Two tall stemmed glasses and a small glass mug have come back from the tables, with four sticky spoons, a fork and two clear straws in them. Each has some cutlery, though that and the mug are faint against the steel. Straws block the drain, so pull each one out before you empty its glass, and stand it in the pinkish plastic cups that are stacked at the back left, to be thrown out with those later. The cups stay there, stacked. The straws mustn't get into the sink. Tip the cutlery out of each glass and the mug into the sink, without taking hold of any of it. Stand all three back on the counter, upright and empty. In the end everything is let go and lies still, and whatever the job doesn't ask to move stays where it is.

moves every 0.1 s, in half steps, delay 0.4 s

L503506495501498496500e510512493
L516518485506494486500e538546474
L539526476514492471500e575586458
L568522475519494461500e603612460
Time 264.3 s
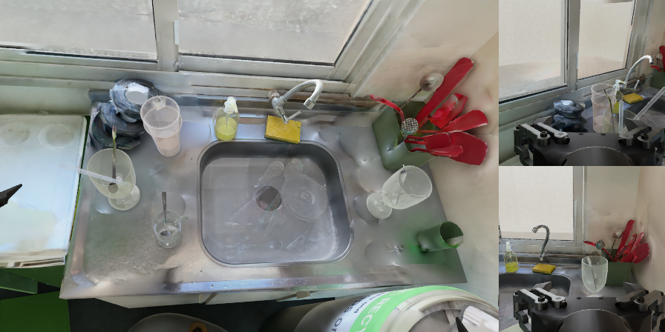C563 R633647257486526595599500514103e588665123 L419650315560528575578499438104e388657173

L586502480524496455500e615616473
L586480488525498459500e607600486
L563476493517500472500e572564497
L530486497507500489500e532526501
L508494500
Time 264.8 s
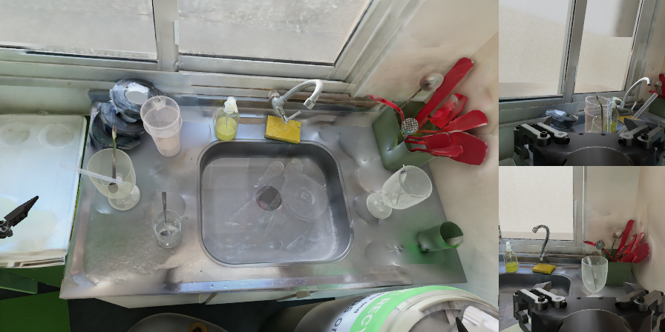C563 R633647257486526595599500514103e588665123 L426655311558506581581488442104e402672166

hold
hold
hold
L510506514502500499460
L519514528502500499460
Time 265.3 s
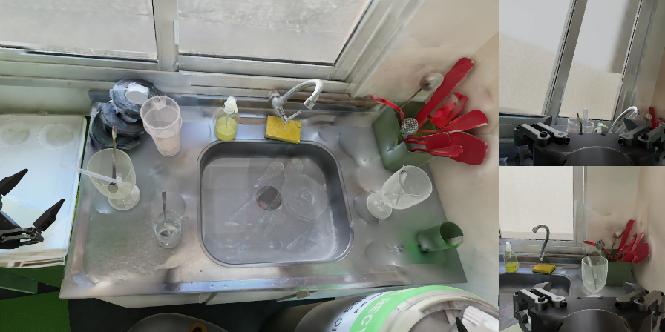C563 R633647257486526595599500514103e588665123 L436651310557489581579480442104e416684165

L527512534500502500460e468498520
L529508535500502500461e463494522
L528506531500502500468
L523500528500500500480
L513496515500500500463
L507498502500502500468
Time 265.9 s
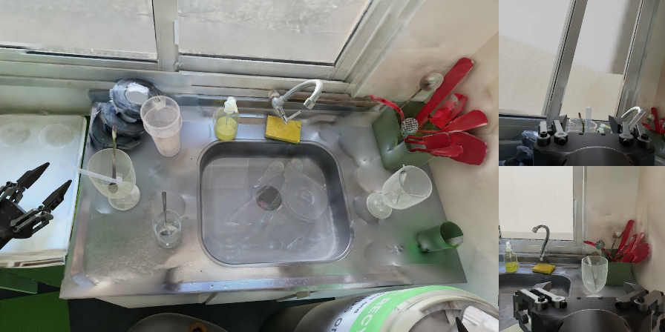C563 R633647257486526595599500514103e588665123 L440653316557488581579481442057e412686168

L502500499500500500481
L500500500500500500495
L500502500500500500495
hold
L490480495
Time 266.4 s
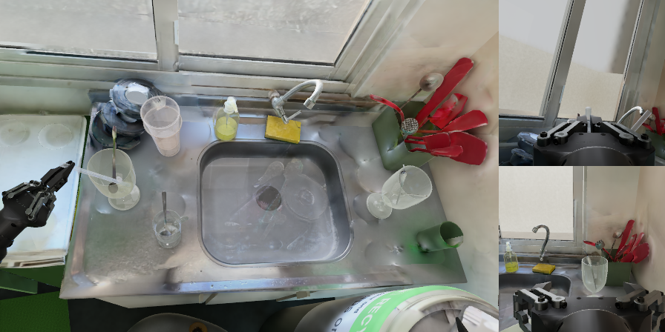C563 R633647257486526595599500514103e588665123 L444653320557488581579481442006e408687172

L481458491
L470434484
L465420481e460454493
L461412481e453436489
L459416481
L454414480
L454412480e464432490
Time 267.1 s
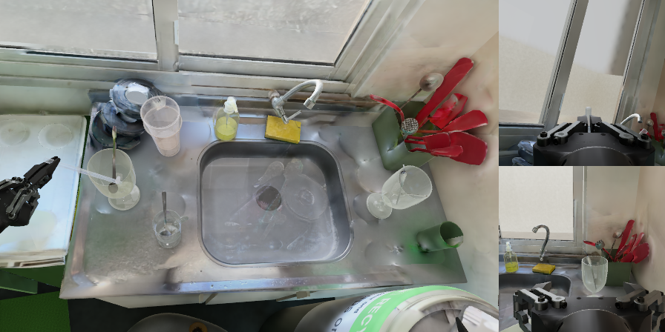C563 R633647257486526595599500514103e588665123 L439643317557487581578480441005e406684173

L454412480e463414482
L453418483
L470450490
L487484500e494478495
Le500482492
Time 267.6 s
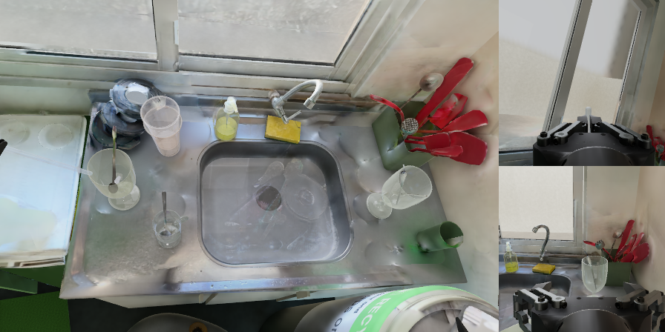C563 R633647257486526595599500514103e588665123 L429619312558487581578480441005e396671171

hold
hold
hold
L498500501e497496503
L498496509501506502496e484494515
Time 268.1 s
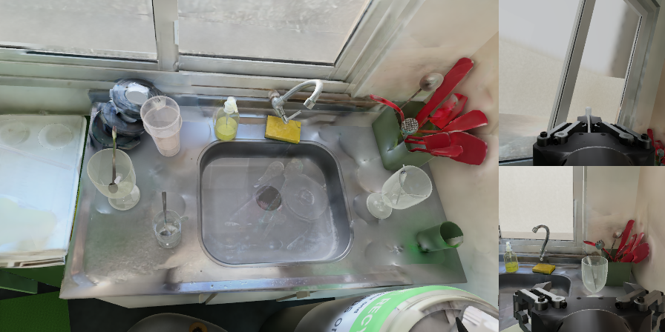C563 R633647257486526595599500514103e588665123 L425611310557488581579481442005e392662171

L500492521501510504496e465488536
L498492536501514504496e452484554
L501492546501518504496e442480572
L503490558502522506496e436474591
L510488568500524508496e434468608
L518490580500526508496e439462623
L531494587499528511496e447456635
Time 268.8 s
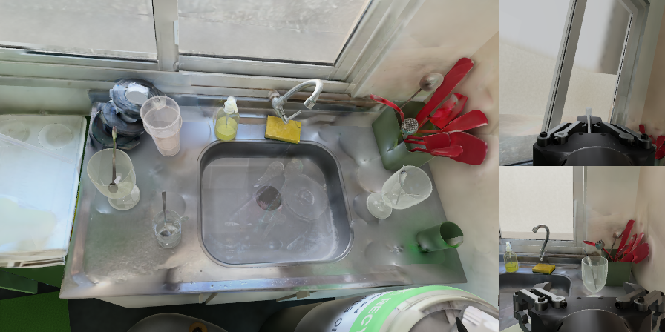C563 R633647257486526595599500514103e588665123 L426609315565489575574484434006e384660180

L541498592497528511496e459450646
L552500595496530514496e473446652
L564506595496530516496e489442658
L574510592494530516496e505442655
L582514586494528516496e520442649
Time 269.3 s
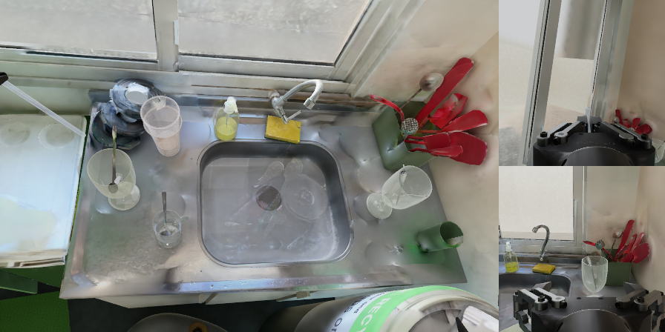C563 R633647257486526595599500514103e588665123 L433607333582496557556490418006e370650210

L588514578494526516496e534444640
L589518567495524518496e545446628
L589520559495522518496e551450614
L582518548494520516496e555456598
L572514537496516514496e554462580
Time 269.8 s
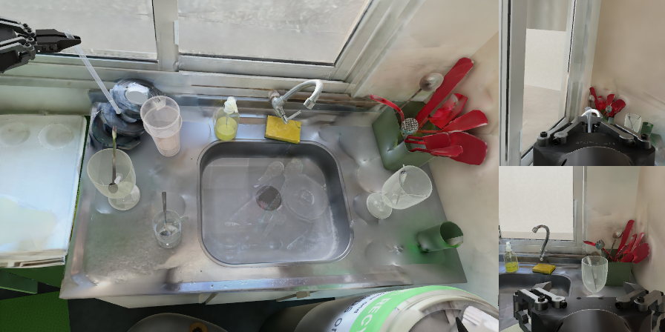C563 R633647257486526595599500514103e588665123 L454609355595511531531494405006e370635249

L557514531497512511496e546470561
L542512521498508509496e536478543
L522506512499504504496e522488525
L508502506e509496510
L501502504
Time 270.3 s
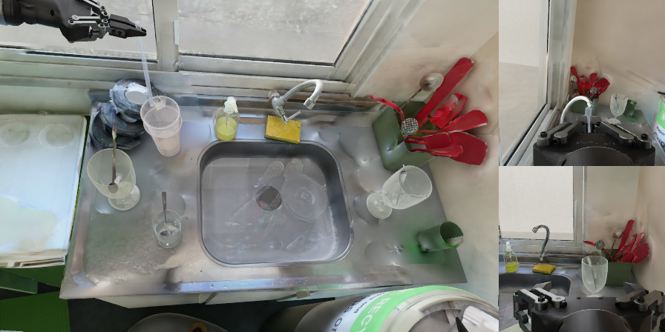C563 R633647257486526595599500514103e588665123 L476614366596526511513493401006e382624275

hold
hold
hold
hold
hold
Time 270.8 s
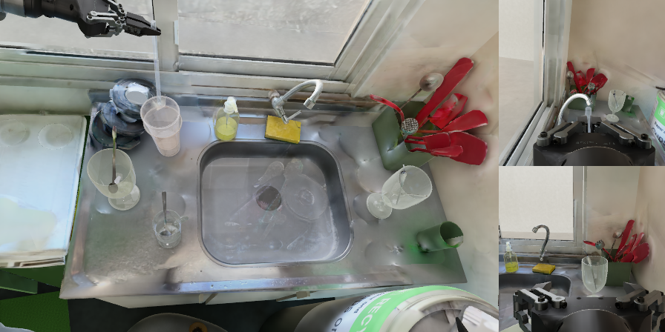C563 R633647257486526595599500514103e588665123 L481615368595529508511493401005e386622280

hold
L499526498
L501550498
L501566496
L505568494
L505570494
L504572493
L502572493e493506490
L503570495e493506492
L503568495
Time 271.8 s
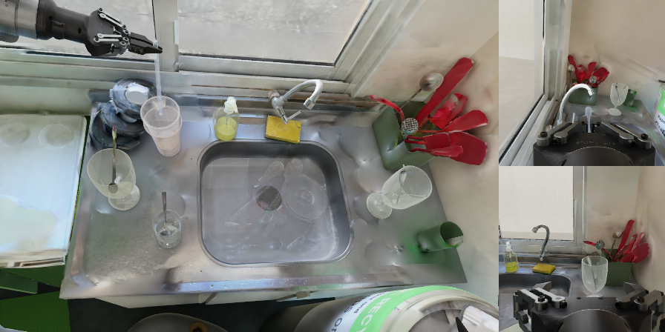C563 R633647257486526595599500514103e588665123 L481628368595529508511494401005e384625278

L502566493
L500568494
L503562495
L501536498498500501521
L501512498498500501521
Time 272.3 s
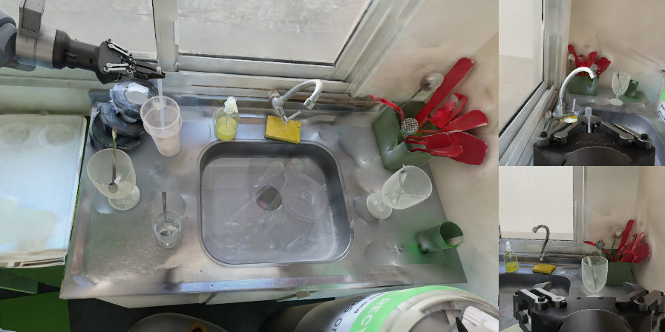C563 R633647257486526595599500514103e588665123 L482645367595529508511494401005e382628276

L500498500500500500516
L500498500500500500505
hold
hold
hold
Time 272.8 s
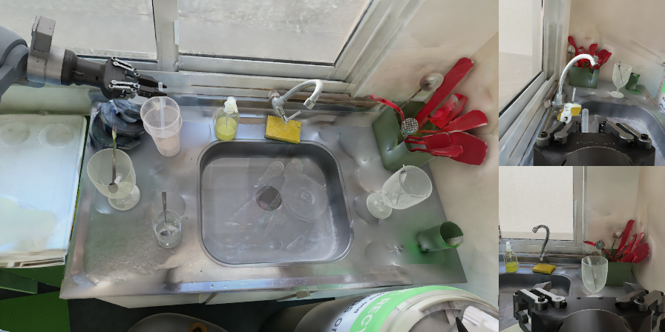C563 R633647257486526595599500514103e588665123 L482655367595529508511493401022e382630275

L480486498500500500540
L461474497500500500540
L459450502500498500540
L469436501500498500540
L485454500502500499537
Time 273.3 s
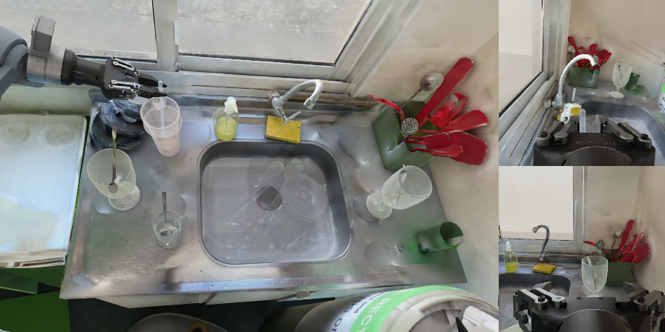C563 R633647257486526595599500514103e588665123 L481654366595529508510493401030e381630275

L495486504502500499524
L499502502500500500510
hold
hold
hold
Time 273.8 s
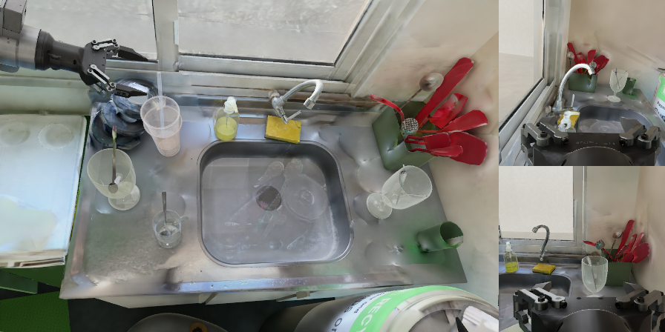C563 R633647257486526595599500514103e588665123 L475644366595529508510493401098e380629273

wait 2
L492500488502500499500e492502488
L473496458511504501500e475508458
L450490417521506500500e455518420
L441486380529510500500e444530385
L444492350536514502500e448542363
L459498337539516503500e460550353
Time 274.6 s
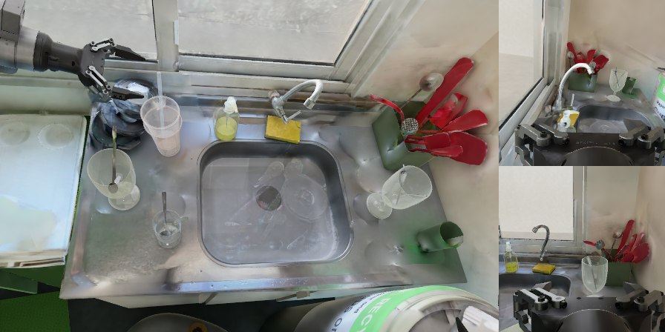C563 R633647257486526595599500514103e588665123 L473644364595529508510494401103e379630270

L473510337537514504500e477556354
L489514355533512505500e492558369
L500516383526510505500e503548399
L507508427518508503500e505532440
L508502470509504502500e502512479
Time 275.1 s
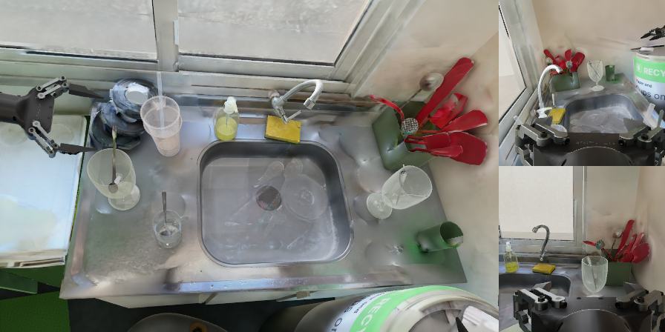C563 R633647257486526595599500514103e588665123 L457644331595529508501523403103e368638240

L506498492
hold
hold
hold
hold
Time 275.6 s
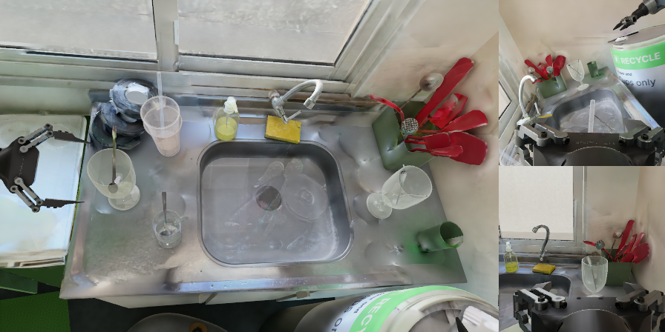C563 R633647257486526595599500514103e588665123 L456647311595530507495539408103e367647221

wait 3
L513514500500500500460
L525528501498500501460
L537536497498502501460
L541532498500502500462
L541524498498502501469
L537518497498502501481
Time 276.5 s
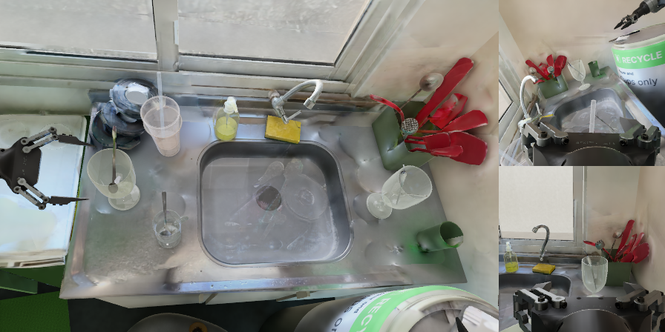C563 R633647257486526595599500514103e588665123 L458648312595530508496539408083e367647221

L520510498500502500463
L508504498500500500468
L502500499500500500481
L501502498500500500495e499490498
L499502498500500500495e498490501
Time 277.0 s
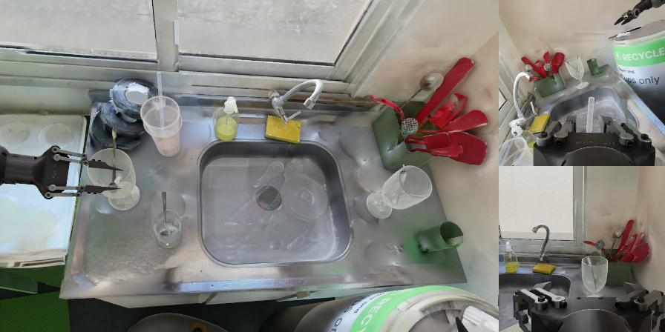C563 R633647257486526595599500514103e588665123 L467654312595530507495539408026e367646222

hold
L503480491
L507460483
L513430473
L513414467
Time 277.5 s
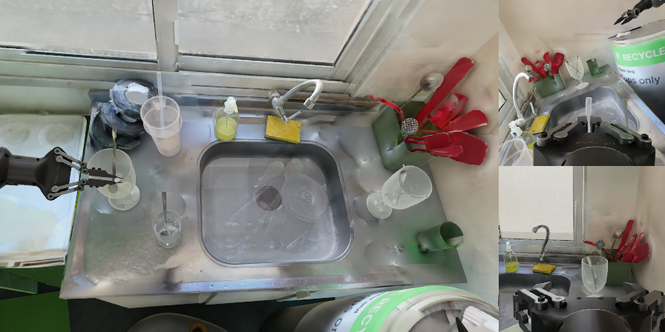C563 R633647257486526595599500514103e588665123 L467654312595530508495539408006e367645222

L516406464
L516406464
L516406462
L516406464
L516406464
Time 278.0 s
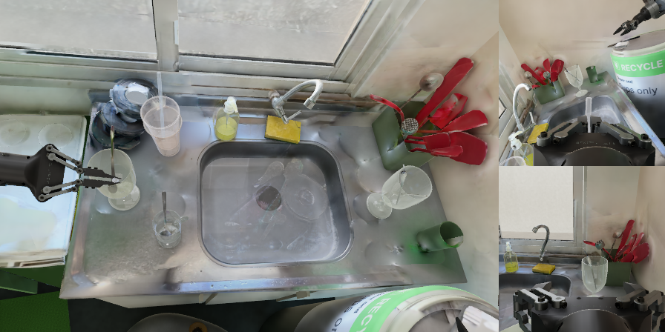C563 R633647257486526595599500514103e588665123 L469640306595530507495538407006e367647222

L516406464
L508444479
L501480496e498488501
Le498490494
hold
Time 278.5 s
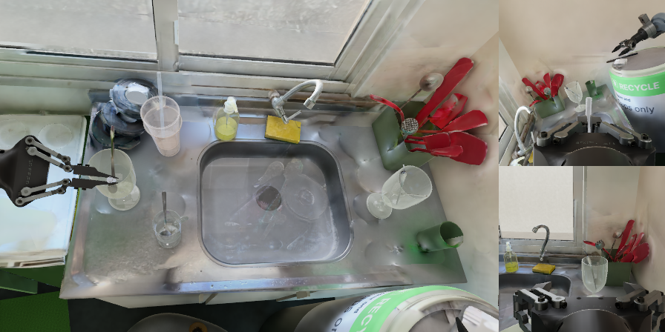C563 R633647257486526595599500514103e588665123 L473617296595530507495538407006e367647227

hold
L501490518496498495496e498492509
L506474567488494487496e500478535
L511464633475486480496e503462572
L514468692465478475496e511452597
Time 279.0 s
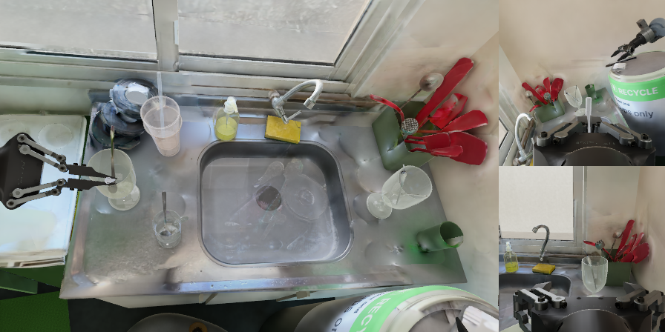C563 R633647257486526595599500514103e588665123 L474612295595530507495539408005e367645230

L515492729460470477496e520448609
L513526743457464484496e529450610
L510550725460464491496e535456602
L507560680468470497496e535468581
L501546613481482499496e524480551
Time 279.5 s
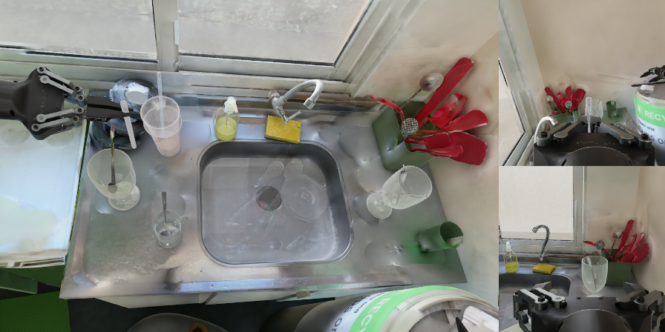C563 R633647257486526595599500514103e588665123 L478605325597517514511520403005e369638244

L496520547493492498496e510492520
L496504514
hold
hold
hold
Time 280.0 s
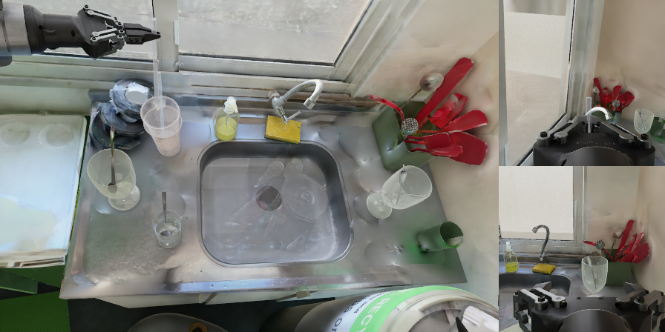C563 R633647257486526595599500514103e588665123 L480615368593518533534494406005e375629265

L502524499
L503548497
L503570497
L505572494
L503574495
L503574495
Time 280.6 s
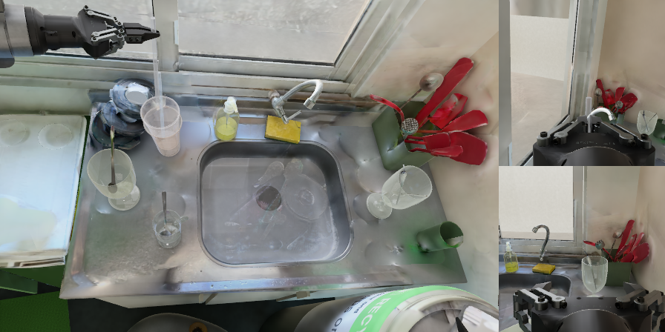C563 R633647257486526595599500514103e588665123 L480618369593517534535494407005e375629264

L503572495
L503572495
L503572495
L503574495
L503570495
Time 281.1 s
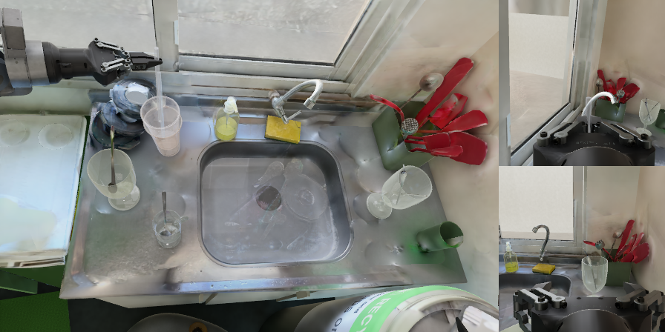C563 R633647257486526595599500514103e588665123 L481635368593517534535494407005e374632261

L501564498
L501538498499500502521
L500516500499500502521
L502500499500500500516
L502500499500500500505
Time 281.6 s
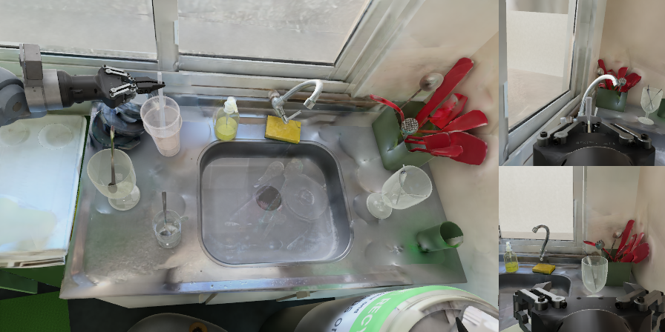C563 R633647257486526595599500514103e588665123 L481651367593517534535494407005e373633260

hold
hold
hold
L479492492500502500540
L458486486500500500540
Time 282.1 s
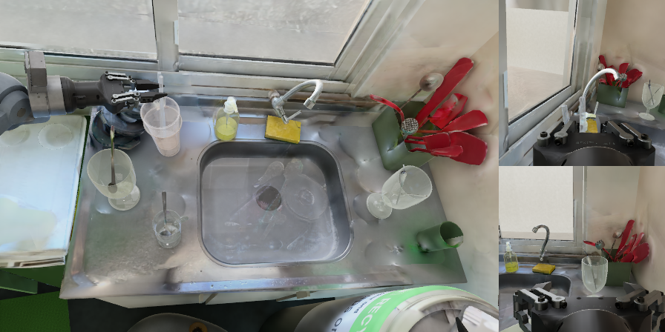C563 R633647257486526595599500514103e588665123 L481655367592518534535493407025e373633260

L447468489500498500540
L454456485500500500540
L457436488502500499537
L455430491502498499524
L474454495502498499509
